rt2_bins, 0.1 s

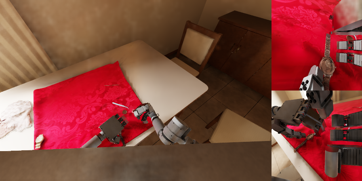R 389 10 102, -10 94 -32, -52 22 82, 7, tips -61 -82 123, -59 -93 117, -35 -108 116, -6 -90 64. L 334 124 21, 6 16 -98, 94 -34 1, 50, tips -57 81 130, -65 136 125, -43 163 129, -11 105 32. Base. Camera 55 3 769, 62 -1 -78, -3 -100 -2

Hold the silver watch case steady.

0 128 128 128 128 128 128 236 128 128 128 128 128 128 128 128 128 128 128 128 128 128 128 128 128 128 151 128 128 128 128 128 128 128 128 128 128 128 128 128 128 128
